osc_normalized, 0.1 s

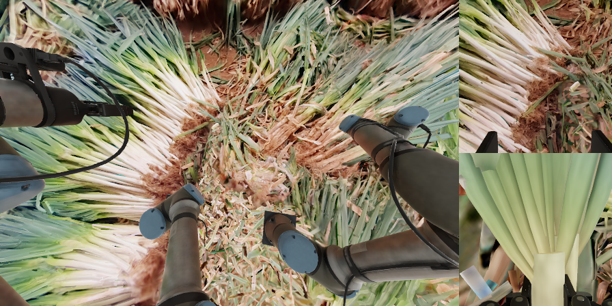R 558 -785 192, 5 -48 -87, -82 -51 24, 30. L 374 349 617, 47 2 -88, 2 -100 0, 87. Camera 219 -40 947, 20 10 -98, 14 -99 -7

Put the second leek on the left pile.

[-0.003, -0.002, 0.000, 0.000, 0.000, 0.000, 0.35, 0.000, 0.000, 0.000, 0.000, 0.000, 0.000, -1.00]
